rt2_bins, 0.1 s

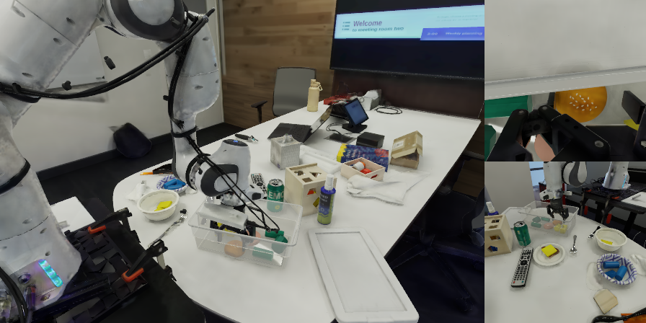R 440 -106 21, -11 -1 -99, -34 94 3, 82. Camera 13 -581 631, 64 63 -44, 69 -72 -2

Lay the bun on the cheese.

0 128 128 128 128 128 128 17
